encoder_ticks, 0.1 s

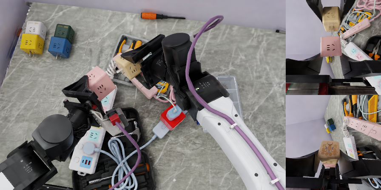R joints 34 113 97 -20 -13 83, 422 70 227, 52 63 -57, -39 -41 -82, 58. L joints -36 62 39 3 -17 54, 331 161 229, 90 -29 -31, -41 -40 -82, 61. Camera 157 -3 787, 30 5 -95, 15 -99 0
2438,3331,3153,1817,1896,2990,58,1642,2753,2494,2081,1854,2663,61

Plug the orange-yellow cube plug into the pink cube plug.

2448,3333,3150,1844,1880,2971,44,1642,2753,2494,2081,1854,2663,45
